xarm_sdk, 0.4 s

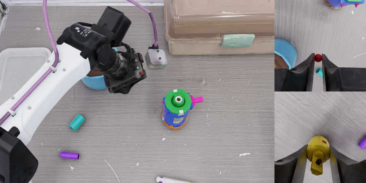R 188 -423 39, 41 30 -86, 61 -79 1, 42. L 339 72 159, 8 -45 -89, -98 -22 3, 15. Camera 0 8 856, 42 4 -90, 2 -100 -4
right.set_servo_cartesian([187.9, -423.5, 38.7, 179.5, -30.4, 37.6])
right.set_gripper_position(395)
left.set_servo_cartesian([339.3, 71.6, 159.1, 178.2, -27.3, -76.5])
left.set_gripper_position(140)

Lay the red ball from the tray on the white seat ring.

right.set_servo_cartesian([187.8, -423.4, 38.8, 179.5, -30.3, 37.6])
right.set_gripper_position(287)
left.set_servo_cartesian([316.5, -44.6, 201.2, 179.0, -30.0, -75.1])
left.set_gripper_position(111)
